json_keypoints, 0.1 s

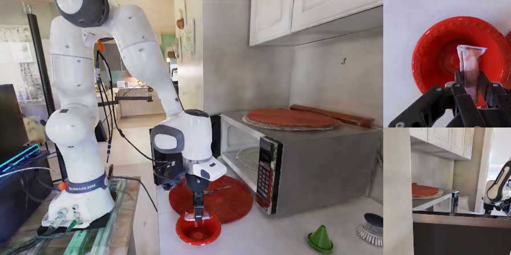R 370 -132 81, 0 0 -100, 13 99 0, 25. Camera 276 -637 526, 15 95 -27, 99 -16 -2
{"arm": {"points": [370.5, -132.3, 201.4, 367.0, -154.6, 81.4, 373.0, -109.8, 81.4]}}

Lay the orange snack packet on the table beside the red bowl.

{"arm": {"points": [373.0, -135.2, 201.3, 369.7, -157.6, 81.3, 375.6, -112.6, 81.3]}}
